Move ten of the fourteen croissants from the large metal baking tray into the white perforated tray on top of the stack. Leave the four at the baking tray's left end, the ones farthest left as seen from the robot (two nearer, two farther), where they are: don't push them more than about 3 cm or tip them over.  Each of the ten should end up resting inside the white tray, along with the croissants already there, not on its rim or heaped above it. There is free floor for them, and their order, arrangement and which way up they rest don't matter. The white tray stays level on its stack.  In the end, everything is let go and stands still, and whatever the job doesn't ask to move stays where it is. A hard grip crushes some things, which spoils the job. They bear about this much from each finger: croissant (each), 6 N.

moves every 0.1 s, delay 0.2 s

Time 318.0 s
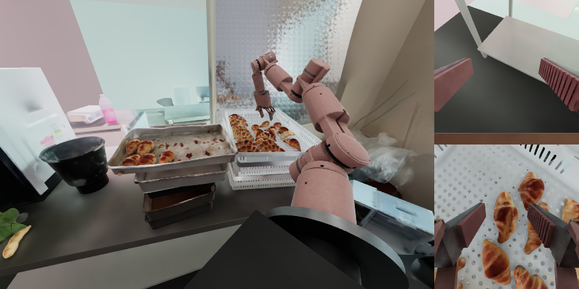C529 R577579470540585534565500424056e574526389 L317689256446568550569501573081e405631165 E456529

hold
R491497500500499500500e497499500
R468491498501496501500e486495500
R437485493502493503500e475491498
R410479485502490504500e461488496
R389477473502486504500e450486492
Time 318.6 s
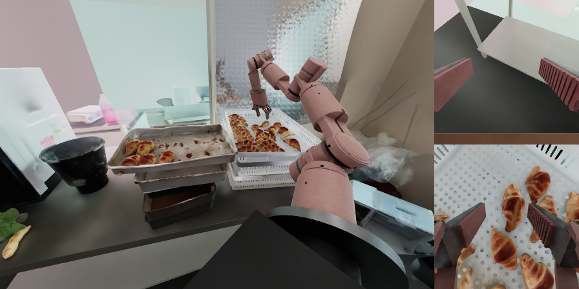C529 R567577469537586536568501426056e569524388 L317689256446568550569501573081e405631165 E456529

R376478457502484504500e443486486
R371481438500483503500e437488479
R373487419498481502500e435490472
R383494404498480501500e439493466
R399499393497480500500e443497461
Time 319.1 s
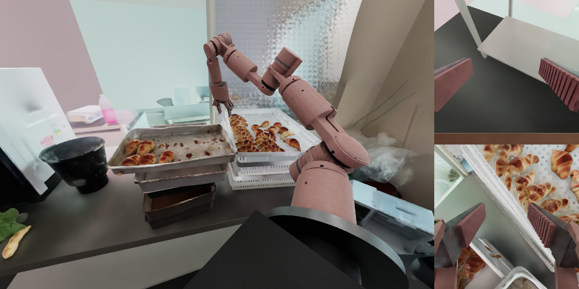C529 R504566445519587545585508448056e541518380 L316689256446568550569501573081e405631165 E456529

R419505389496481499500e448500458
R438509392496483497500e455503457
R456511402497485496500e462505458
R471511416497487497500e472505465
R484509438497490497500e481504473
